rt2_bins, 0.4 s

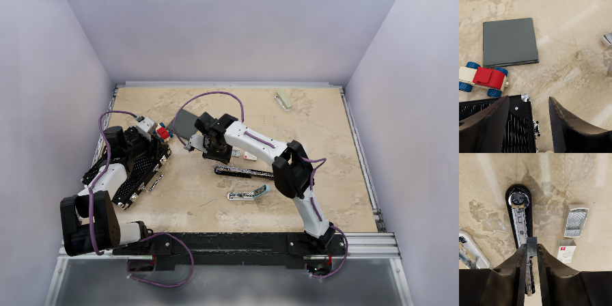R 304 17 82, 9 13 -99, 98 -17 6, 11. L 357 261 132, 73 -57 -39, -61 -79 1, 49. Camera -135 4 957, 47 0 -88, 0 -100 0

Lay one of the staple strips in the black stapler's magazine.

0 128 129 127 127 129 129 238 129 129 129 128 127 128 111
